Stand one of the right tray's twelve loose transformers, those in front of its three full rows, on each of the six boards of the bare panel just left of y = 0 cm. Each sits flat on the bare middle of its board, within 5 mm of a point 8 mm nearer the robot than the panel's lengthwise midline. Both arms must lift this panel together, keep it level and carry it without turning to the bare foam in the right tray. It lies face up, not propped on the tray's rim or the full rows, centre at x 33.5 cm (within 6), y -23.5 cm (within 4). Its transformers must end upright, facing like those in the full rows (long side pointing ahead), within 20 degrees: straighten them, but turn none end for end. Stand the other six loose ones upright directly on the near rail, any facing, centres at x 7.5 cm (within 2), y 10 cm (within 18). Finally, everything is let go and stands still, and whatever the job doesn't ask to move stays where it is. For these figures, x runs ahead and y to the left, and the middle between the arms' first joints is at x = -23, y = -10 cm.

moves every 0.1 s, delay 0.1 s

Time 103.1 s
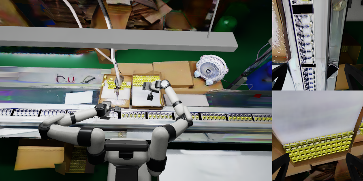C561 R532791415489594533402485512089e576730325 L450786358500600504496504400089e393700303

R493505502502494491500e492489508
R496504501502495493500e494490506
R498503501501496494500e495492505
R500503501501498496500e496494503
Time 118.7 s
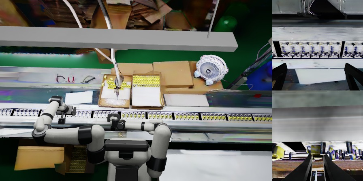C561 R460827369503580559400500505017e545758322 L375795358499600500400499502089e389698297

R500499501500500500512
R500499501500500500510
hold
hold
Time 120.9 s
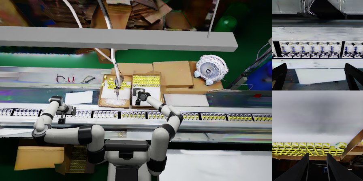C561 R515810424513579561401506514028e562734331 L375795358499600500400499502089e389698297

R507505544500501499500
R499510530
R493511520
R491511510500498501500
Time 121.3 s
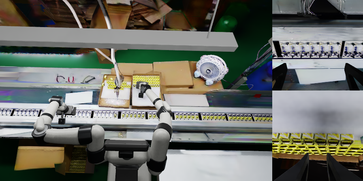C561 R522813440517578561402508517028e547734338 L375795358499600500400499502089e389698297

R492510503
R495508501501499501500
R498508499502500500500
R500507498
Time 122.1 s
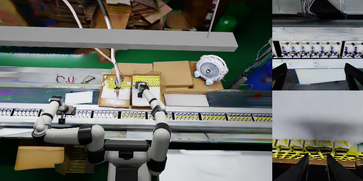C561 R519816442515576563401507515028e540735340 L375795358499600500400499502089e389698297

R500502497
R500503494499500500500
R500502491498500501500
R504503489497501500500
R505502489496501500500
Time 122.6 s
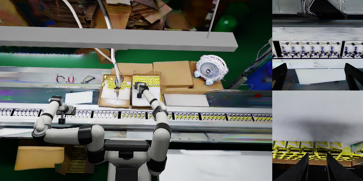C561 R518816440514577562401506515028e542735339 L375795358499600500400499502089e389698297

R504502488496501500500
R503501489497501500500
R503502490497500500500
R504496493
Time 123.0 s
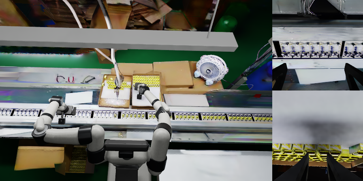C561 R518816437514579560401506515028e547736338 L375795358499600500400499502089e389698297

R503489496
R503489499
R503490501
R501496499499499500500
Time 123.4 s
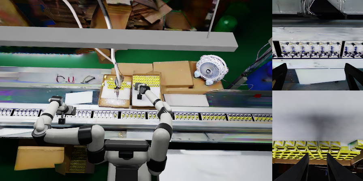C561 R518814436513580558401506515028e550735337 L375795358499600500400499502089e389698297

R498500498499497502500
R495501498499494504500
R494502498498492505500
R497504499499494503500
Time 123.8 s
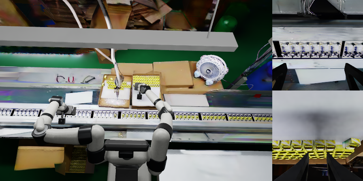C561 R516813435506581558400501510028e551734337 L375795358499600500400499502089e389698297

R501505500
R500503500
hold
hold
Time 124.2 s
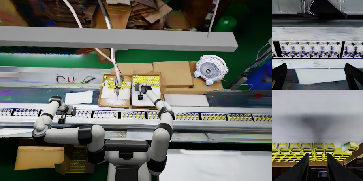C561 R516815435504581558400500506028e550734337 L375795358499600500400499502089e389698297

hold
hold
R501496503
R503493506501500499500
R508494515503501495500
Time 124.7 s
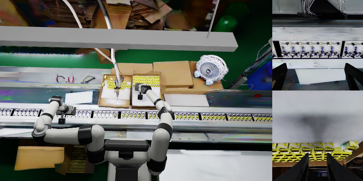C561 R516814435504581558400500506028e549734337 L375795358499600500400499502089e389698297

R510495523505502493500
R503499516504501496500
R495503507
R496503503
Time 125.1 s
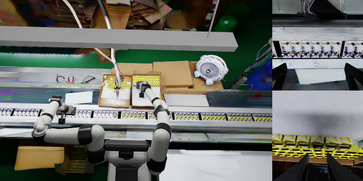C561 R520814441511578562401507508028e543733340 L375795358499600500400499502089e389698297

R499502501
hold
hold
R500498501
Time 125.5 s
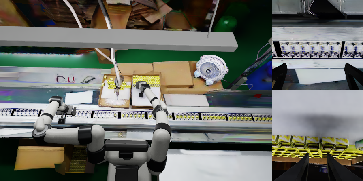C561 R519815442510578562401507508028e541733340 L375795358499600500400499502089e389698297

hold
R501502500
R500504501
R500506500501500500500
R498507499
R499505498
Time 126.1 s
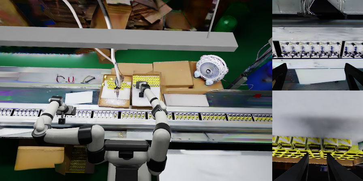C561 R520816442511577563401507508028e540733340 L375795358499600500400499502089e389698297

R498502499
hold
R499501499
R498501499
R498501499
hold
R499501497
R499502494
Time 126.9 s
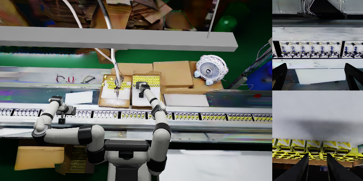C561 R519816442510577563401506508028e540734340 L375795358499600500400499502089e389698297

R501503491499501500500
R508503490498502499500
R509502489497501498500
R506502489496501499500
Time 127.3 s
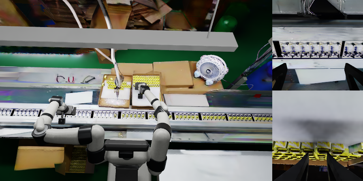C561 R518816439509578562400505508028e544735339 L375795358499600500400499502089e389698297

R505502489496501499500
R505502490497500499500
R506495493
R507489497
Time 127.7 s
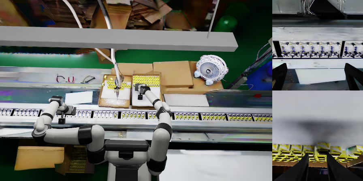C561 R517816436509580560400505508028e548735337 L375795358499600500400499502089e389698297

R506489499
R505490501
R499496498499498501500
R494501496498496503500
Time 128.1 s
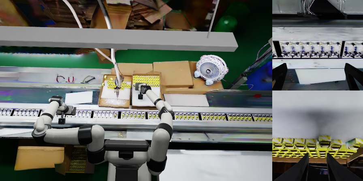C561 R518813436508580560400505508028e551733337 L375795358499600500400499502089e389698297

R493505497498496504500
R495507498498497503500
R499504499
hold
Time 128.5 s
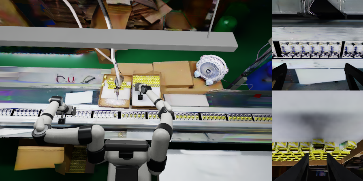C561 R515814435502581558400500504028e551734337 L375795358499600500400499502089e389698297

hold
hold
hold
hold
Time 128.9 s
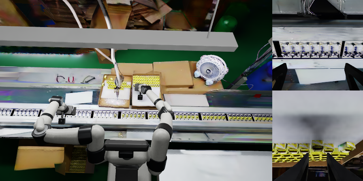C561 R515815435502581558400500503028e550734337 L375795358499600500400499502089e389698297

R503500503501500499500
R505501505502499497500
R507501507503499496500
R506500508504499496500
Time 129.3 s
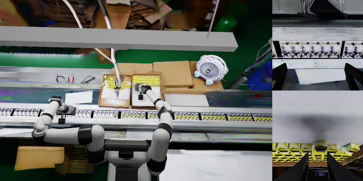C561 R517815435503581559400503502028e549734337 L375795358499600500400499502089e389698297

R505501508504500497500
R504502506504500498500
R502503504503500499500
R500506501
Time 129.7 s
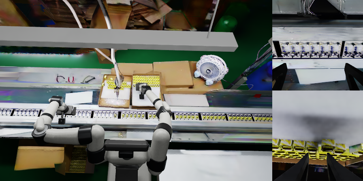C561 R519815438507578563400507501028e548734338 L375795358499600500400499502089e389698297

R500506500
R499502500
hold
hold
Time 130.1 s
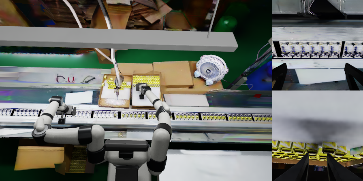C561 R519816439507577563400508501028e547734338 L375795358499600500400499502089e389698297

R501502500
R502502499
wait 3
R500501496
R500502493
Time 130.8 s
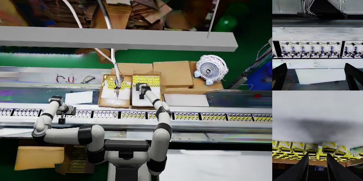C561 R518816438506577564400507502028e547735338 L375795358499600500400499502089e389698297

R502503490498500500500
R505503488496500500500
R505502488496501499500
R505502488496501499500
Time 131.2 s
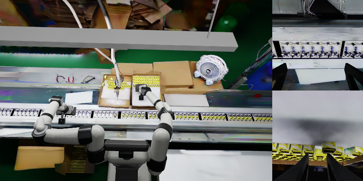C561 R517816435505578563400505501028e551735336 L375795358499600500400499502089e389698297

R504496492
R505489496
R505488499
R504488502
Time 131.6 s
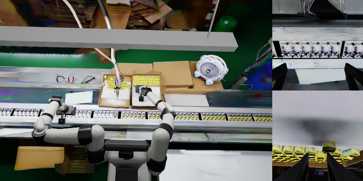C561 R518815432505580560400505502028e554734335 L375795358499600500400499502089e389698297

R498495500498499501500
R492500498496498504500
R490502499496498505500
R490503501498498504500
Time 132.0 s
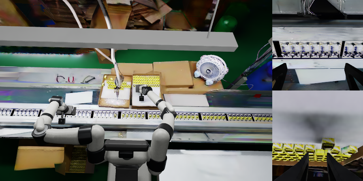C561 R517814432503582558400503500028e554733336 L375795358499600500400499502089e389698297

R494502500
R498499500
hold
hold
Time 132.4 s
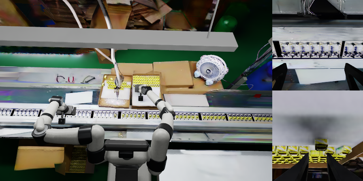C561 R515815432499582557400500499028e552733336 L375795358499600500400499502089e389698297

R497500500499501500509
R494500500500501500509
R494502501500500500506
R498506500
R499507501501500500500
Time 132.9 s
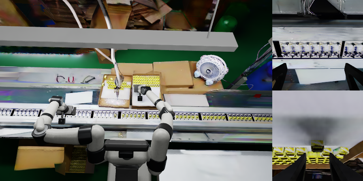C561 R513816432500583556400500499036e551734337 L375795358499600500400499502089e389698297

R499508501
R499504502
hold
R499496503
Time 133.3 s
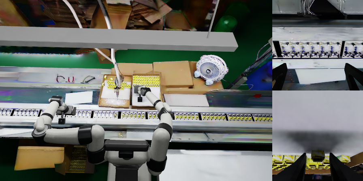C561 R513819431500583556400500499036e550736336 L375795358499600500400499502089e389698297

R499497503
R500497503
R499497502
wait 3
R501500500501501500474
R501500500501501500474
R499500499500500500485
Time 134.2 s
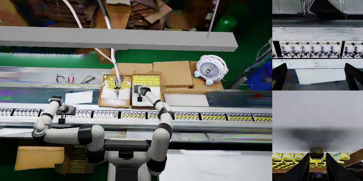C561 R513818432499582558400499500021e550736336 L375795358499600500400499502089e389698297

R503501499500500499493
R502502499500500499493
R502501500500500500493
hold
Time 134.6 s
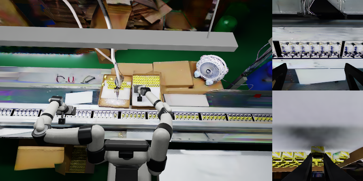C561 R513818432499581558400499500017e551735336 L375795358499600500400499502089e389698297

hold
R500494498
R500489496
R501484486
R502479479
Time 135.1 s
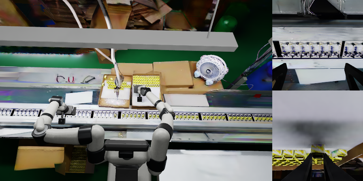C561 R512816430499582558400499499017e554735335 L375795358499600500400499502089e389698297

R497481463500501499490
R492486451500503499490
R477491442499503500490
R470495441499504500490
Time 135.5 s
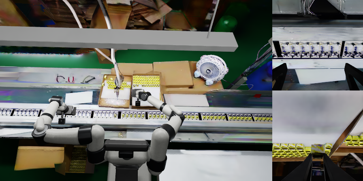C561 R507808414501581558400500501017e566732329 L375795358499600500400499502089e389698297

R459499443
R452500447499502501490
R444502455
R434502460
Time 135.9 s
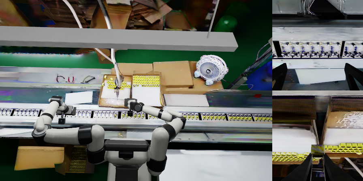C561 R492808392505582557400501506017e567736326 L375795358499600500400499502089e389698297

R431506462
R433510461
R438515464
R441515465
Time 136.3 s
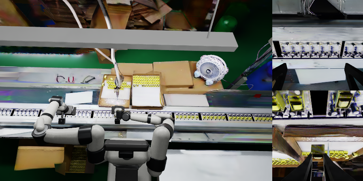C561 R467811377504582557400501505017e553748327 L375795358499600500400499502089e389698297

R456516477
R470518486
R486517495
R493515498
